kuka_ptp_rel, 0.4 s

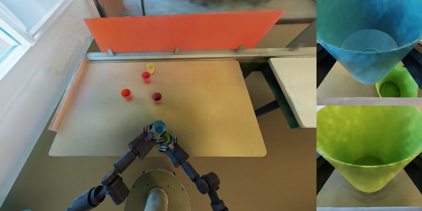R joints -99 88 69 -94 28 29 -34, 521 -40 55, 69 52 -51, 61 -80 0, 68. L joints -91 -99 151 -103 28 56 -24, 555 -16 185, 69 -52 -50, -62 -78 -3, 67. Torso joints 185. Base. Camera 394 -38 836, 43 5 -90, 4 -100 -4

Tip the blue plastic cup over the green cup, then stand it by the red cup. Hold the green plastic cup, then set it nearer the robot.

R: GRIP(62.0)
L: PTP_REL {A1 -4.38, A2 3.90, A3 4.28, A4 1.47, A5 -0.28, A6 0.15, A7 13.17}
L: GRIP(60.9)
